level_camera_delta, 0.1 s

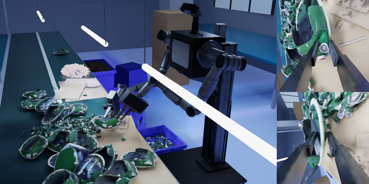R -201 796 1713, -31 34 -89, 11 94 32, 22. L -111 768 1653, -65 76 -5, 70 63 33, 21. Camera 874, 0 34 94, 100 0 0

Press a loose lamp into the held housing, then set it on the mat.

R503499499500499500478 L500500500501500499513
